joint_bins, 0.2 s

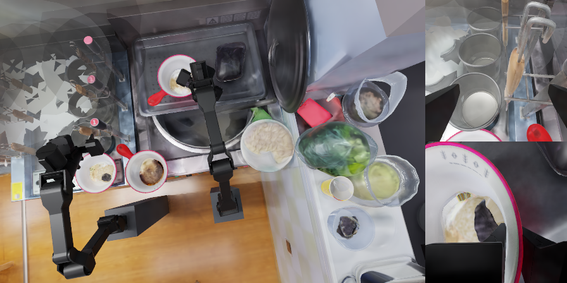R joints 4 123 122 -55 -3 38, 544 -203 183, 55 9 -83, -44 -82 -38, 4. L joints 1 70 74 -44 -1 0, 354 259 281, 77 3 -64, 3 -100 0, 85. Camera 128 -202 1146, 16 -3 -99, -16 -99 0

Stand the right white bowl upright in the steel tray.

128 128 121 135 128 128 0 128 128 128 128 128 128 253
